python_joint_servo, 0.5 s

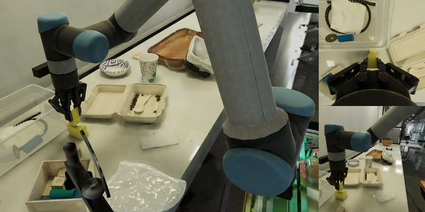R joints -191 -66 108 -132 -90 -3, 580 24 95, 0 0 -100, -14 -99 0, 27. Camera 69 553 580, 32 -77 -56, -93 -38 0
arm.servo_j([-3.332, -1.145, 1.885, -2.309, -1.572, -0.049])
arm.gripper.move(0.027)

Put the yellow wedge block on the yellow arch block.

arm.servo_j([-3.332, -1.131, 1.894, -2.330, -1.571, -0.049])
arm.gripper.move(0.000)
